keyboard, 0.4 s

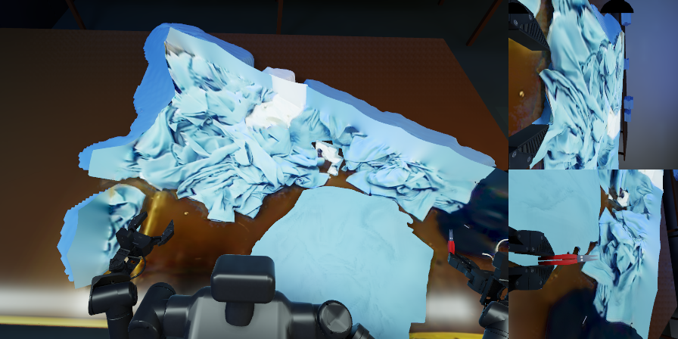R 726 1008 319, 2 67 74, 99 7 -9, 15. L -356 1013 487, 30 26 92, 95 0 -31, 108. Camera 1185, 1 82 57, 100 -1 0

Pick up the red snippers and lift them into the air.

R> a103 f22 w116 k6 q18 l3 x15
